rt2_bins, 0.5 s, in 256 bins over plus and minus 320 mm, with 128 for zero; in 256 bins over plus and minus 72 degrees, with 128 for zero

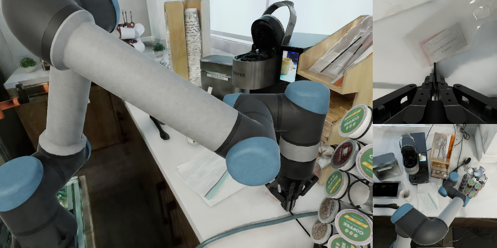R 574 -270 20, 0 0 -100, 98 -19 0, 3. Camera 208 -551 488, 34 81 -48, 90 -42 -8

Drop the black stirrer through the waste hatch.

0 130 137 130 128 128 128 255
